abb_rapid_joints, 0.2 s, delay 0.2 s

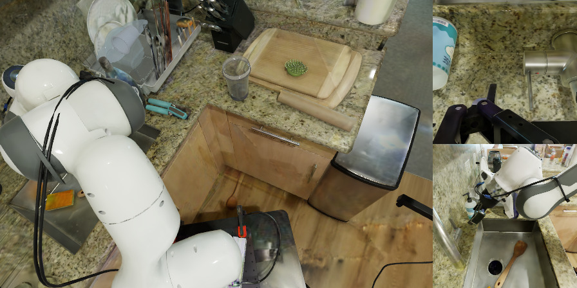R joints 13 35 29 -102 -14 172 -10, 614 528 319, 39 53 -76, -81 59 0, 89. Camera -30 -154 983, 49 7 -87, -12 -98 -15
MoveAbsJ [12.8,34.8,29.1,-101.5,-13.9,172.1,-10.5], vmax, fine, tool0;
g_MoveTo 88.6;

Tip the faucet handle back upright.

MoveAbsJ [12.1,34.7,29.9,-101.8,-11.4,172.8,-13.4], vmax, fine, tool0;
